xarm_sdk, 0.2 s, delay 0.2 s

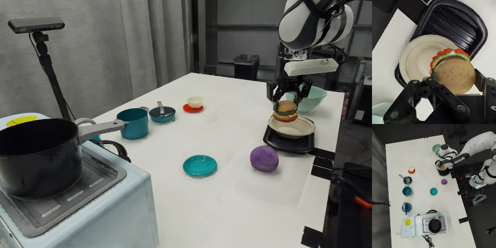R 397 -283 111, -1 -2 -100, 78 63 -2, 64. Camera 275 499 441, 49 -74 -46, -84 -54 -4
arm.set_servo_cartesian([396.5, -282.6, 111.0, -178.7, 0.6, 129.0])
arm.set_gripper_position(617)

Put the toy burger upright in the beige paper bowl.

arm.set_servo_cartesian([375.2, -325.2, 121.1, -180.1, -0.2, 124.2])
arm.set_gripper_position(224)
